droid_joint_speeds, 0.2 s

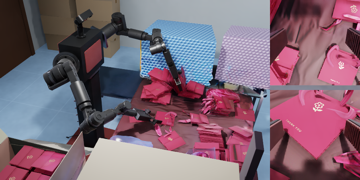R joints -58 55 36 -103 4 31 56, 518 -43 31, 57 63 -53, 74 -67 1, 85. L joints -3 78 -18 -60 -67 95 -98, 616 143 207, 34 16 -93, 46 -89 1, 84. Camera 866 -1473 1280, -28 77 -56, 94 34 0

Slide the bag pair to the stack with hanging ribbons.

[-0.02, 0.02, 0.00, 0.10, 0.02, -0.09, 0.03, 0.00, 0.00, 0.00, 0.00, 0.00, 0.00, 0.00, 0.00, 0.00]
